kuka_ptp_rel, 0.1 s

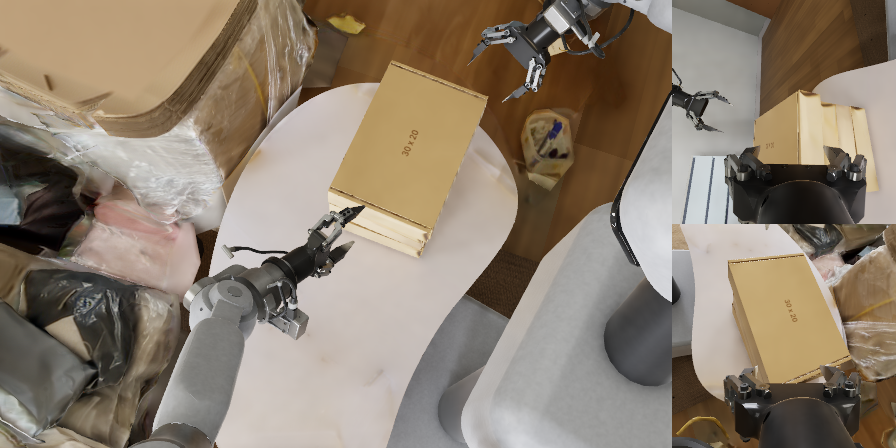R joints -133 30 93 112 10 2 -66, 286 -442 318, 32 33 -89, 94 -22 26, 87. L joints -24 -61 100 -88 27 -35 -22, 351 -106 270, -25 -87 -42, -7 45 -89, 87. Camera 187 226 1352, 17 -28 -95, -85 -52 0

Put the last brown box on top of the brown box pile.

END
